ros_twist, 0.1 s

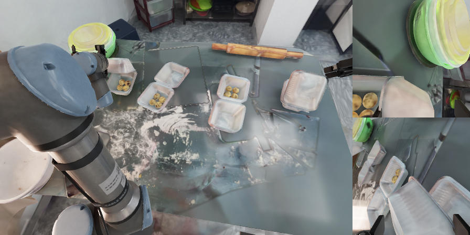R 699 -484 180, 4 81 -59, 41 -55 -73, 88. L 656 471 174, 69 30 -66, 67 8 74, 87. Camera 65 -25 781, 49 15 -86, 19 -98 -6

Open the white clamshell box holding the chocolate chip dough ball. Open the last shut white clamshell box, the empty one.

right_twist: {linear: {x: -0.035, y: 0.008, z: 0.018}, angular: {x: -0.11, y: -0.20, z: 0.23}}
right_gripper: {position: 0.087}
left_twist: {linear: {x: 0.053, y: -0.033, z: 0.011}, angular: {x: 0.11, y: 0.32, z: 0.02}}
left_gripper: {position: 0.087}
